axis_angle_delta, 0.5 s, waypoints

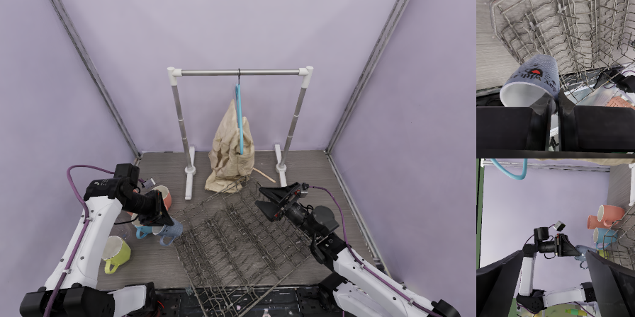R 252 -83 295, 74 67 10, 8 6 -100, 89. L 213 234 217, 22 -45 -86, 16 -86 49, 8. Camera -90 10 851, 68 -3 -73, -4 -100 0

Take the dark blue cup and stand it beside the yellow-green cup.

right position: -0.1 -1.7 -3.6; rotation: -0.55 0.83 0.06 6.6; gripper: 8.9
left position: -3.8 5.4 -2.6; rotation: 0.97 0.23 0.06 16.6; gripper: 0.0
